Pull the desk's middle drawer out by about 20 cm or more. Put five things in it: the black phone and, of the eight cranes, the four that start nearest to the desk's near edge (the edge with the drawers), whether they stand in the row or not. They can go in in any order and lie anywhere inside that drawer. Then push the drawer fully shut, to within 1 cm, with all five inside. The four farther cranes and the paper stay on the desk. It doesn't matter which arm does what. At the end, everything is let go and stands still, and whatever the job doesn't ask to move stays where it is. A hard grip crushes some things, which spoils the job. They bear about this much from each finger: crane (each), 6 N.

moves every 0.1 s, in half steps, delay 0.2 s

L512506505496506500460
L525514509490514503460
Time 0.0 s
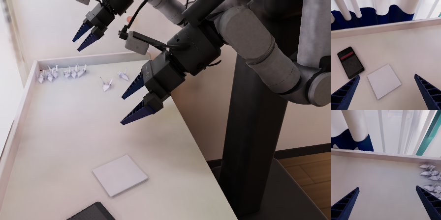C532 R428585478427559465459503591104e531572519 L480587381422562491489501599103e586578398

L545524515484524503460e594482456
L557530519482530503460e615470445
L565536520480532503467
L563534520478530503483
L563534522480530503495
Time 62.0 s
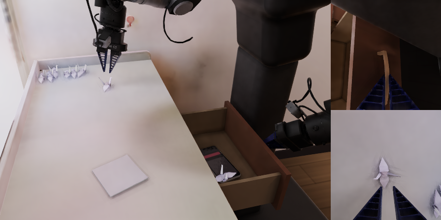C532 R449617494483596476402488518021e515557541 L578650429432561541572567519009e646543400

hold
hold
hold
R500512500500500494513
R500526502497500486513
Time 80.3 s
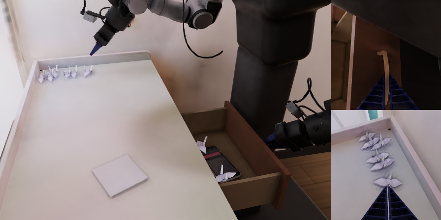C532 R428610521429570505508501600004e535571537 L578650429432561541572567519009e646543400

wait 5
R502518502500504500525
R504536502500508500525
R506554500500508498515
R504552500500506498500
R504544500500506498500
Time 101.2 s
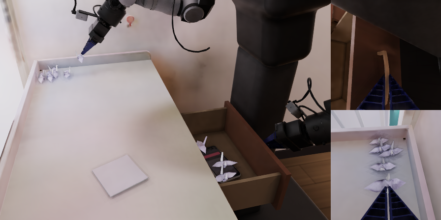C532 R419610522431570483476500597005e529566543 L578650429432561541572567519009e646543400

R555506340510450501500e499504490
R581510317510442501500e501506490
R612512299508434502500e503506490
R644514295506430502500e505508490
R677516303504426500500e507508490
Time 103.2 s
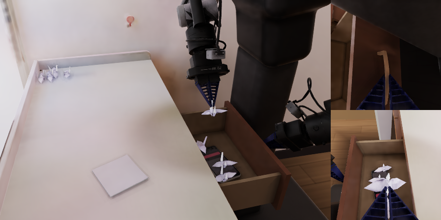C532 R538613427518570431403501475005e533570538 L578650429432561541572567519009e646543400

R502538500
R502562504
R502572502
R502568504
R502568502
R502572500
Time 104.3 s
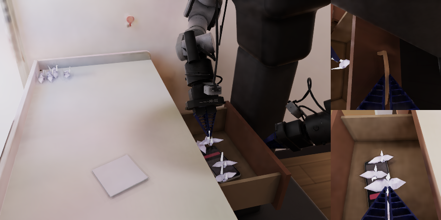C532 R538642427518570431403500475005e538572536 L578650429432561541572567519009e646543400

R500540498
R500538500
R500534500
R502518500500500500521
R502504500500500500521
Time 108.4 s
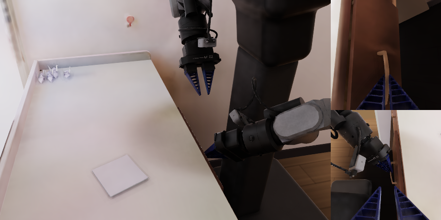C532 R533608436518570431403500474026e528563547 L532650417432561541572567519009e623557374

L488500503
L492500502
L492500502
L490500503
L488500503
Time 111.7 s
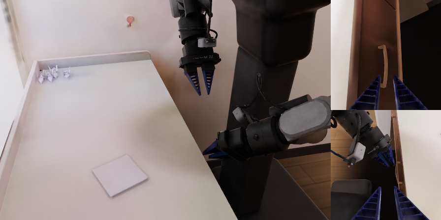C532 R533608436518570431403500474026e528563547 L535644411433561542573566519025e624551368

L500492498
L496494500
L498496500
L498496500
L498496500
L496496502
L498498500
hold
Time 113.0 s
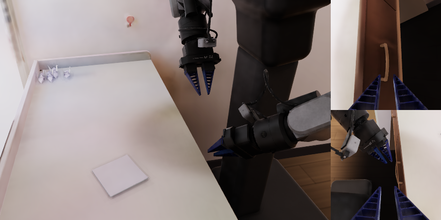C532 R533608436518570431403500474026e528563547 L537641410433561542572567519025e626547368

hold
hold
hold
hold
hold
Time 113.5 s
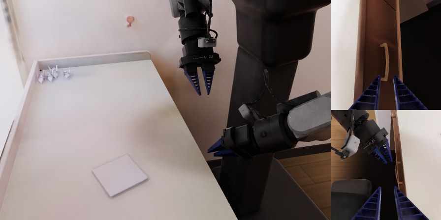C532 R533608436518570431403500474026e528563547 L537641410433561542572567519025e626547368

hold
hold
hold
hold
hold
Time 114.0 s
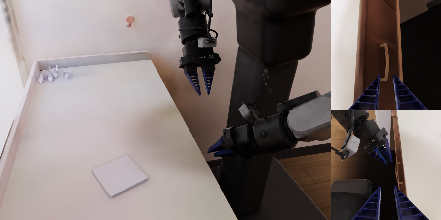C532 R533608436518570431403500474026e528563547 L537641410433561542572567519025e626547368

done
